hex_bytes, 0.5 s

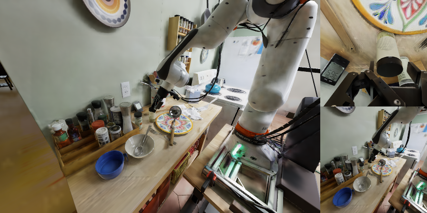R -31 353 654, -45 89 -8, 17 0 -99, 65. Camera 457, 2 45 89, 100 -5 0

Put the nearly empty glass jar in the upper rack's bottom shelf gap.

8087FD7FE800800800B92
